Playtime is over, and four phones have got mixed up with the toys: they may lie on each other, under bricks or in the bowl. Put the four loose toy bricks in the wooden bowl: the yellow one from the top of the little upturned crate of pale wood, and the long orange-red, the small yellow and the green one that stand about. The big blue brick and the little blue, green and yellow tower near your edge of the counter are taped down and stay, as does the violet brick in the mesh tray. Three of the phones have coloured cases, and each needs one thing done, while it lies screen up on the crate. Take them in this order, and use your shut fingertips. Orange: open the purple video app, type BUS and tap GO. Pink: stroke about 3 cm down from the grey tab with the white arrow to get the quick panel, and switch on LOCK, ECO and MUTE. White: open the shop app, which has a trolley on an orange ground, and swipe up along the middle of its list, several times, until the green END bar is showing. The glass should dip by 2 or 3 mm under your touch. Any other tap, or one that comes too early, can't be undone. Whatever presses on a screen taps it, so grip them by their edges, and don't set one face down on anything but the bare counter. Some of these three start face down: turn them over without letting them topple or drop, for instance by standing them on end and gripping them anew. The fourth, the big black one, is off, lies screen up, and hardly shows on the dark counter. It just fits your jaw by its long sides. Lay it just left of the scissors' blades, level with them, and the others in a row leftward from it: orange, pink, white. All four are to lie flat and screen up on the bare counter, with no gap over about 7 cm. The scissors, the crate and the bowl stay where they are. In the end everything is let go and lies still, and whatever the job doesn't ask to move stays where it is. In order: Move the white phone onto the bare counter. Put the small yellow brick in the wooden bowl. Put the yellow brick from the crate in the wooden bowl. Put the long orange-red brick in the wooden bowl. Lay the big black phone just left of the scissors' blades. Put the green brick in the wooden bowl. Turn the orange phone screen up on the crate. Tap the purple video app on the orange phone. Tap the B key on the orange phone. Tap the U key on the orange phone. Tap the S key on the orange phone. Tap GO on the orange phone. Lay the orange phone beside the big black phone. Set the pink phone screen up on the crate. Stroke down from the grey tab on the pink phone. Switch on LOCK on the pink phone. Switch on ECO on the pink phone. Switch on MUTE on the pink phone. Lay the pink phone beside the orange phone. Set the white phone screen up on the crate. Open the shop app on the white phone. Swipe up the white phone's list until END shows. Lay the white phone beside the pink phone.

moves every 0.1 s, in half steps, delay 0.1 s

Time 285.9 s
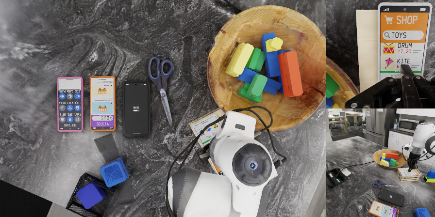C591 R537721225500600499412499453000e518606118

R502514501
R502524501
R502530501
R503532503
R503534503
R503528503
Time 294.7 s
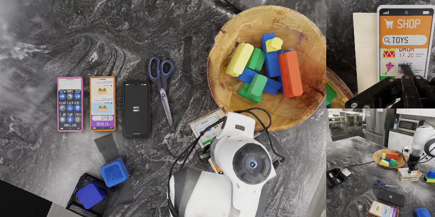C591 R537725224499600498411498453000e518606120

R519522466
R516522467
R513522471
R510522474
R509522478
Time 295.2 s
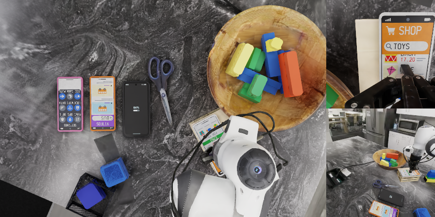C591 R539725223499600499411498454000e518606118

R507522477
R506522479
R506522479
R506522479
R511524472
R514526467
R516526461
R520524456
R520524454
R520524454
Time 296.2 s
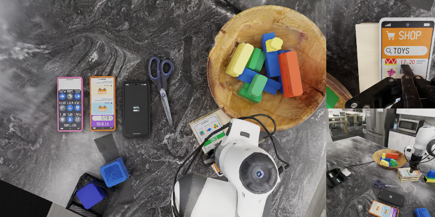C591 R540725221499600499411498454000e518606117

R519524460
R515524465
R514508469
R513492472
R513482472
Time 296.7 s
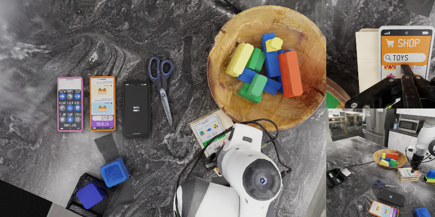C591 R541725219498600500411498454000e518606114

R511470476
R504472493501498496540
R500476506501498496540
R498484514501498496540
R497492511499498496540
